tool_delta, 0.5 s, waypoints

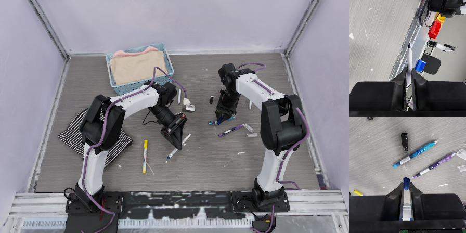R 174 880 484, -8 99 7, 93 9 -35, 12. L 2 835 345, 65 51 -57, 39 -86 -33, 9. Camera 949, -2 87 49, 100 2 0

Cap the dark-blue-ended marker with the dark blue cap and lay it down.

R478462463534511542488 L500500500500501500491
